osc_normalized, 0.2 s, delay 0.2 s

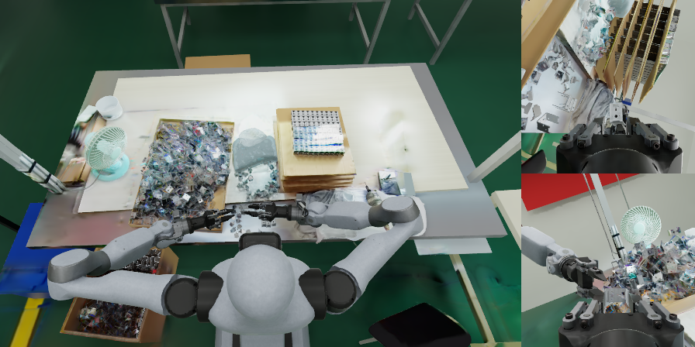R 383 50 159, 13 99 -7, 93 -15 -33, 34. L 369 115 159, 34 -93 -16, 33 -4 94, 32. Camera -135 -1 1319, 52 -1 -86, -3 -100 -1

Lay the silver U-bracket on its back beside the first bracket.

[-0.024, -0.044, -0.030, -0.120, 0.032, -0.028, 1.00, -0.006, 0.033, -0.026, 0.140, -0.018, -0.015, 0.26]
